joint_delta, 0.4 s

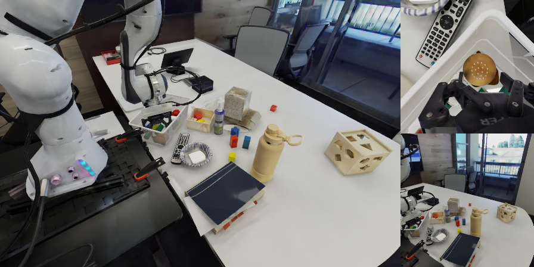R joints 19 45 5 -135 -66 162 11, 328 176 37, -2 -25 -97, -97 23 -4, 79. Camera 81 -543 684, 43 62 -66, 82 -57 0

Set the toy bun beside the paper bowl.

R514523486519487503513499
